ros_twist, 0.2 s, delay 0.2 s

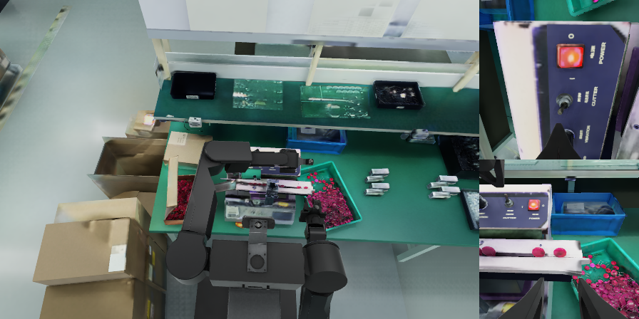R 332 -237 311, 96 2 -29, 2 -100 -1, 29. L 502 -130 344, 47 2 -88, -88 -1 -47, 0. Camera -180 45 1502, 51 2 -86, 6 -100 1

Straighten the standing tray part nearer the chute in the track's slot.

right_twist: {linear: {x: 0.130, y: 0.090, z: -0.002}, angular: {x: -0.08, y: 0.35, z: -0.08}}
right_gripper: {position: 0.029}
left_twist: {linear: {x: -0.002, y: -0.001, z: 0.000}, angular: {x: 0.00, y: 0.00, z: 0.00}}
left_gripper: {position: 0.000}
